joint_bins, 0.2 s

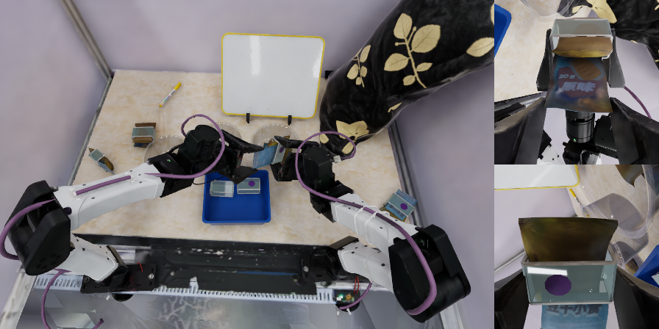R joints 22 62 21 16 3 113, 317 -153 152, 85 29 -43, -50 24 -83, 74. L joints -50 88 58 -1 4 -103, 261 -83 202, 48 -71 -51, 51 -25 82, 63. Camera -123 -47 864, 49 -2 -87, -5 -100 0

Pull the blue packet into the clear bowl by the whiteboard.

128 128 128 128 128 128 99 128 124 127 126 128 128 179
